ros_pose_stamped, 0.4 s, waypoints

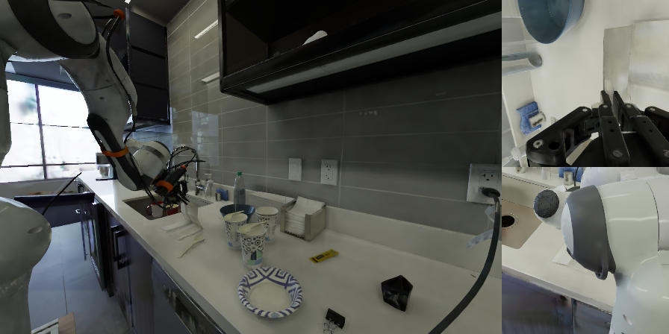R 492 337 125, 67 4 -74, -74 2 -67, 9. Camera 101 -433 364, 73 67 -10, 68 -73 0
pose: {position: {x: 0.4924, y: 0.3373, z: 0.1249}, orientation: {x: -0.658, y: 0.661, z: -0.239, w: 0.268}}
gripper: {position: 0.0086}

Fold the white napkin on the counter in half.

pose: {position: {x: 0.4412, y: 0.3284, z: 0.1126}, orientation: {x: -0.614, y: 0.629, z: -0.323, w: 0.351}}
gripper: {position: 0.0000}
